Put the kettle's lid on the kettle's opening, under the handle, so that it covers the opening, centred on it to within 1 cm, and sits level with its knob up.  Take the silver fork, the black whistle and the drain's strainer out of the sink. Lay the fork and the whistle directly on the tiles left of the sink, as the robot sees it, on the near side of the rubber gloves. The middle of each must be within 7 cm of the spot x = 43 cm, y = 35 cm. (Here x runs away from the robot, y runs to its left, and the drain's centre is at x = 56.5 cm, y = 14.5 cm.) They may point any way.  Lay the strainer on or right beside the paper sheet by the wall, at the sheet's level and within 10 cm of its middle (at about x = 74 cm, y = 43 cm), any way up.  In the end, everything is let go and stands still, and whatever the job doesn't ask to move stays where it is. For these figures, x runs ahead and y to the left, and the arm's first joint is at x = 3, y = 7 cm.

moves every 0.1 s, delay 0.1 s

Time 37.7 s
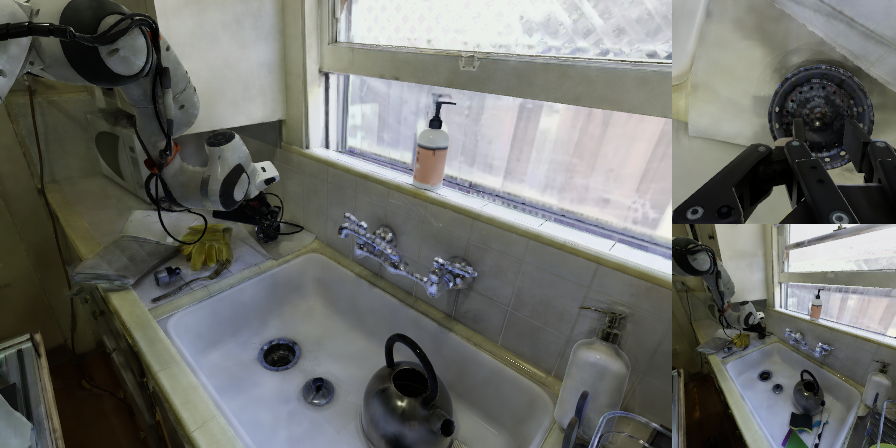C527 R451628493516587547405500532034e415502382

R498476433484474504500
R504494423480464505500
R510505421479460505500
R510512425480458506500
R507514430480458506500
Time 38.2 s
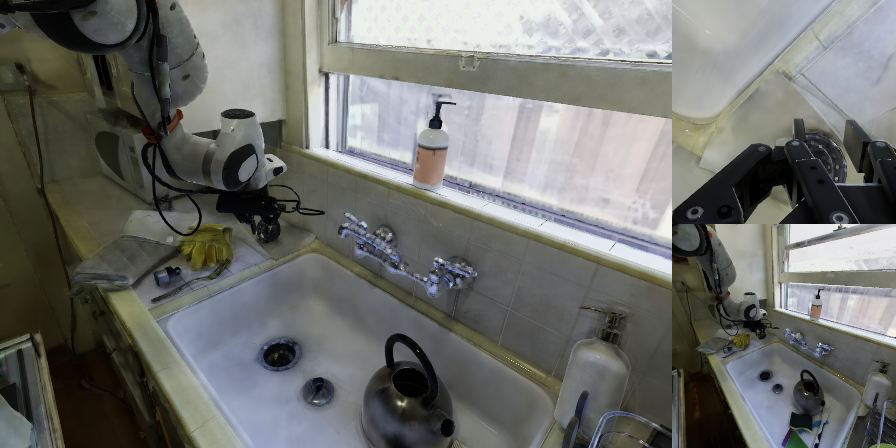C527 R453624463497597522400498496034e426490364

R507516437481458507500
R510517441481458507500
R516519447484457505500
R523522453487457502500
R530529457493457496500
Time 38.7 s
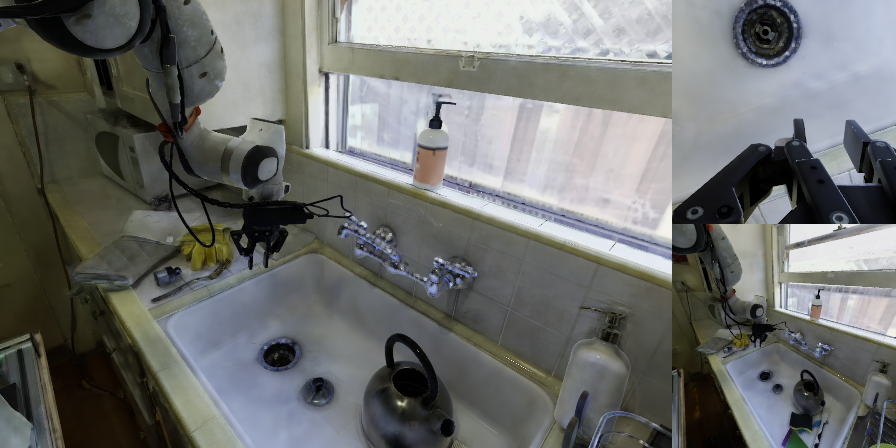C527 R456631434489599487415484450034e432489357

R534535458499456491500
R536541458502455488500
R536543460505455487500
R536544462506454487500
R535543464506454487500
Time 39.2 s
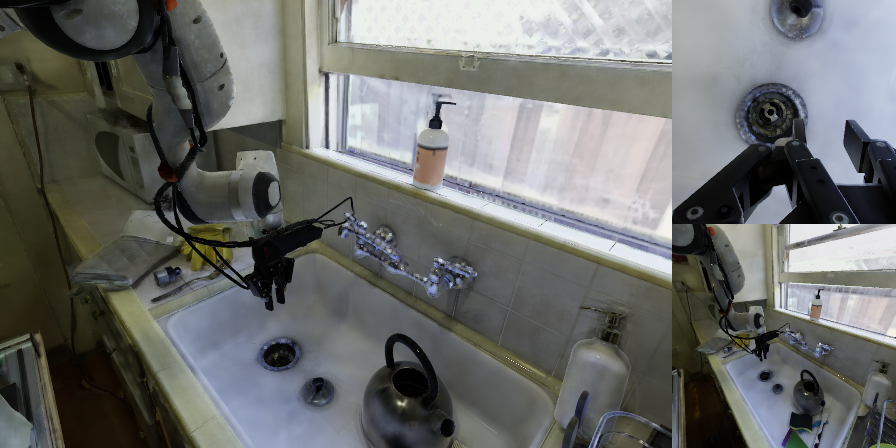C527 R471643414513597481446491416034e434491356

R532541469505456488500
R520532482505468493500
R515530490504473494500
R511527497504478496500
R514529498504477495500
